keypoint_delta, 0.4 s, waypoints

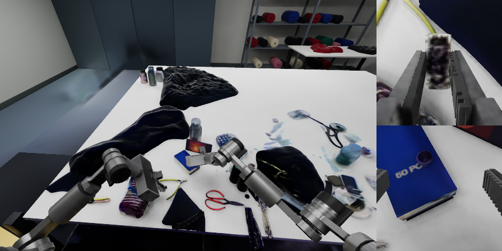R 54 642 562, -17 73 66, 98 3 21, 64. L -112 649 399, 38 90 22, 37 7 -93, 15. Base. Camera 763, 0 61 79, 100 0 0

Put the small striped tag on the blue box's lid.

R514452484507516487517516477 L500499499497501505502501495 B500500500
